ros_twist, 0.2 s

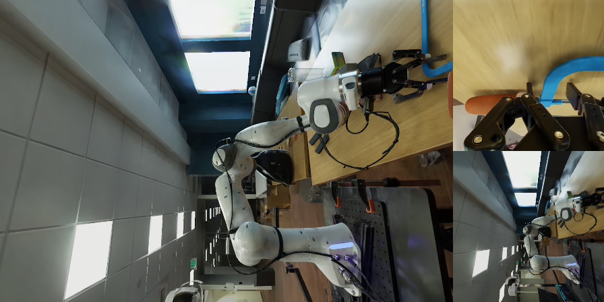R 479 -316 14, -9 -57 -82, 99 -14 -1, 52. Camera 193 -828 516, 18 98 4, 0 4 -100

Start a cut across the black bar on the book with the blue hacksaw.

twist: {linear: {x: 0.002, y: 0.000, z: -0.001}, angular: {x: 0.00, y: 0.00, z: 0.00}}
gripper: {position: 0.052}
